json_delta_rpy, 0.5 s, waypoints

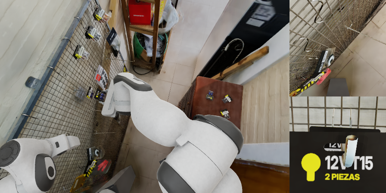R 510 -17 436, 57 72 -38, 79 -62 0, 40. L 321 233 501, -2 0 -100, 1 -100 0, 78. Camera 169 -118 1219, 29 -13 -95, -44 -90 -2

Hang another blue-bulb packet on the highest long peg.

{"right": {"position": {"x": 19.8, "y": 18.9, "z": -8.0}, "rotation": {"roll": 5.4, "pitch": -4.1, "yaw": -0.2}, "grip": 0.48}}
